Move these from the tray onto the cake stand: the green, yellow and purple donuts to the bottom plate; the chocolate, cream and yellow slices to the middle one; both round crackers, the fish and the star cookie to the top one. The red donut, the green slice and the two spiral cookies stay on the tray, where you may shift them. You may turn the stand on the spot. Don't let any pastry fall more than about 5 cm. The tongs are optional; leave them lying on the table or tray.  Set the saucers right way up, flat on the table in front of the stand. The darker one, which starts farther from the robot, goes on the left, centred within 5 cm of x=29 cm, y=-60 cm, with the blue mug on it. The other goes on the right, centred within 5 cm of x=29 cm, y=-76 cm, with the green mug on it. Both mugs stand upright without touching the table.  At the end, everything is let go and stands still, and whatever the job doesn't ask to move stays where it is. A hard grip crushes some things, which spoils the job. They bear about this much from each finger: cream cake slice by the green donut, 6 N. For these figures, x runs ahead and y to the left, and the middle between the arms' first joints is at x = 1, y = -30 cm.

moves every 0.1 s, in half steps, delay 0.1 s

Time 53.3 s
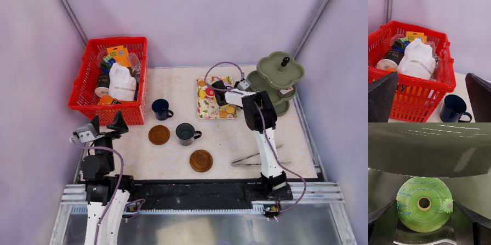C561 R580729420590519540541500409063 L424652347483468593596474509086

R498508501
R498506500
R498506500
R499504498
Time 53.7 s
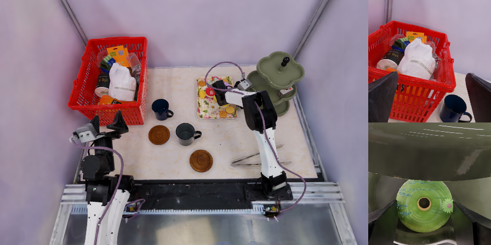C561 R580729420589520540541501409063 L424652347483468593596474509086

R499504498
R499504498
R499504498
R500504498
hold
R500504498
R500504498
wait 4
R500498500500500500514
R500496500500500500511
R500496500500500500509
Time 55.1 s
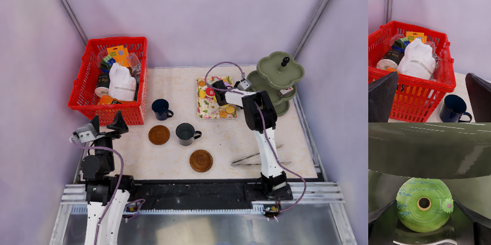C561 R580730420589520540541501409074 L424652347483468593596474509086

R500496500
R500496500
R500496500
R497494487496502499500
R496492476493502496500
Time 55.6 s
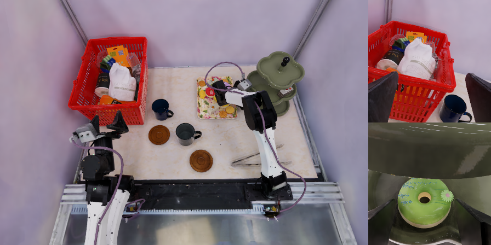C561 R580730420589520540541500409074 L424652347483468593596474509086

R483484467495504497500
R471476466
R455470466
R446468462499502496500
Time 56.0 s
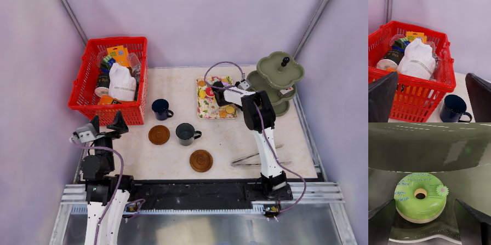C561 R578728416590521537539498408074 L424652347483468593596474509086

R434470465500498498500
R427472472500496498500
R418452457497486505500
R405428450495476513500
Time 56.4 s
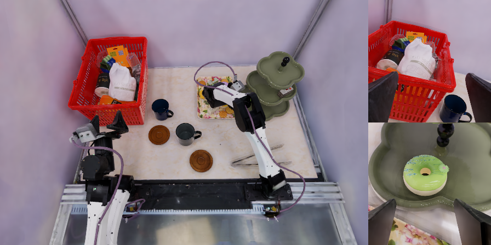C561 R567726413589521540541498409074 L424652347483468593596474509086

R392424436487470518500
R378408441489470526500
R354424464492472531500
R345458470489474528500
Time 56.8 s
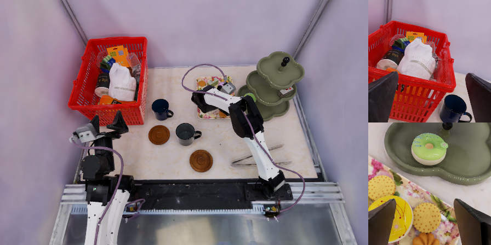C561 R549718404580531552555496417074 L424652347483468593596474509086

R354484481488476522500
R373506481488476516500
R416518481486482507500
R445514489489488503500
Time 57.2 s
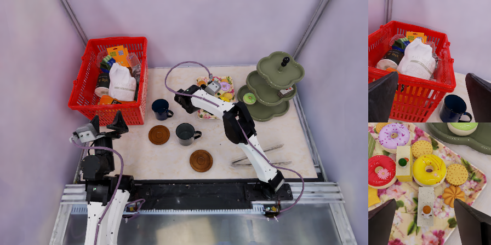C561 R528717402569540560566501424074 L424652347483468593596474509086

R467498498495494503500
R482492500
R491492496
R493494494
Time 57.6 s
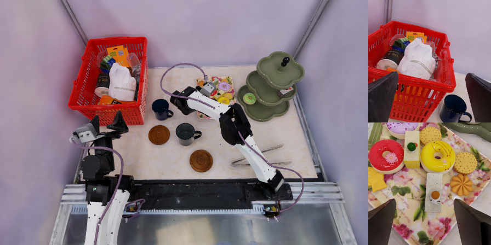C561 R525718403568542561567501425074 L424652347483468593596474509086

R493494494
R493494494
R493494496
R493494496
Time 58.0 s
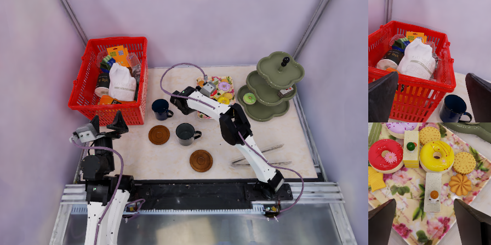C561 R524717402567542561567500426074 L424652347483468593596474509086

R496496499
hold
hold
hold
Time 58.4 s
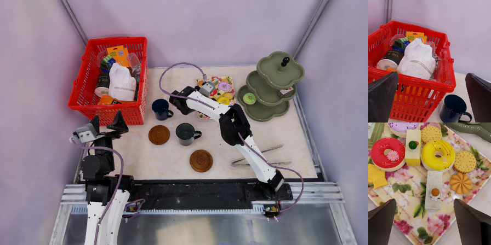C561 R524717402567542561568500426074 L424652347483468593596474509086

hold
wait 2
R505512505503502503481
R506520510507504506481
R521544513506506508486
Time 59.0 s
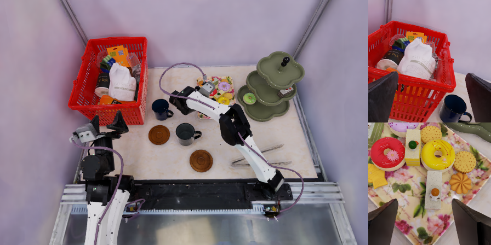C561 R524718402567542561568499426056 L424652347483468593596474509086

R531558518508510508500
R531560516506508508500
R526544519508508508500
R515532514507506506500
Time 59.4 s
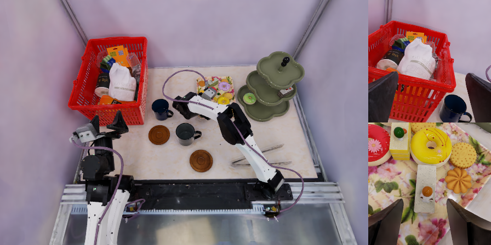C561 R529729401569542558566497425056 L424652347483468593596474509086

R506522508505504505500
R502514507505502503500
R505512505
R505512505
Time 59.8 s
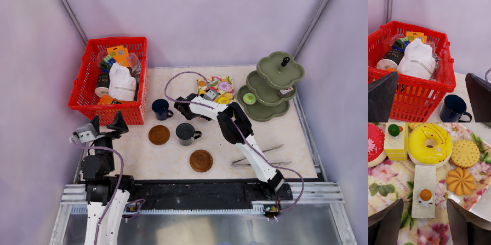C561 R529731402569542559565498424056 L424652347483468593596474509086

R505508505
R504506507
R505506505
R505504505
